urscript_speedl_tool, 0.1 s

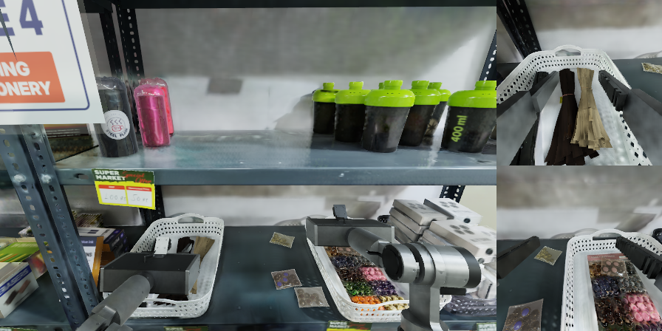R 221 350 524, 4 39 92, 100 0 -4, 91. L -182 383 453, 3 36 93, 100 0 -4, 47. Base. Camera 516, 0 33 94, 100 1 0

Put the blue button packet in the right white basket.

speedl(in_tool([0.002, 0.006, 0.000, 0.00, 0.00, 0.00]), a=5) # right
rq_move(0) # right
speedl(in_tool([0.000, 0.000, 0.000, 0.00, 0.00, 0.00]), a=5) # left
rq_move(122) # left
set_base([0.000, 0.000, 0.00])
